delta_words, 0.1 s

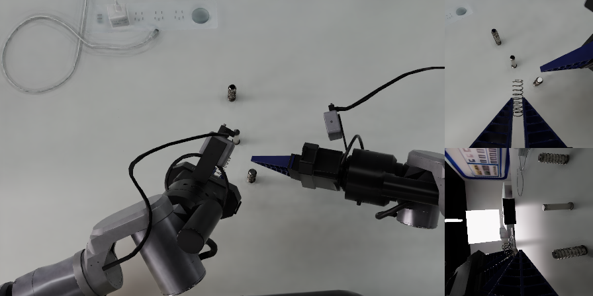R 61 1012 286, -93 21 30, 20 98 -3, 0. L -7 1000 257, 27 77 57, 89 2 -45, 16. Camera 1125, 0 96 29, 100 0 0

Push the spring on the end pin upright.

R left 9 down 3 away 4 tipaway 0 open 1 L right 16 up 12 away 6 tipaway 2 ccw 3 tipright 3 close 3
